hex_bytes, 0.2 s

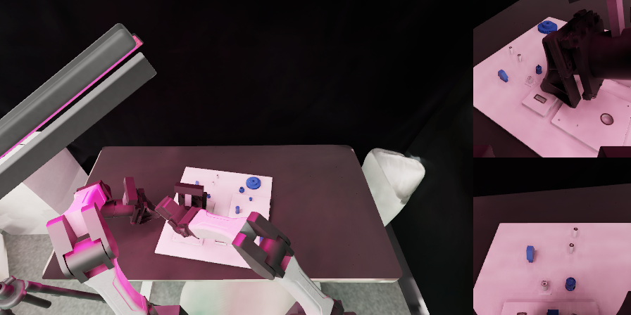R -157 838 482, 11 44 89, 99 3 -14, 47. L -296 806 428, 81 48 35, 40 0 -92, 28. Camera 882, -1 76 65, 100 1 0

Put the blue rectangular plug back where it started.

7D980F81B7F17F27E85C58008008008008008009D1
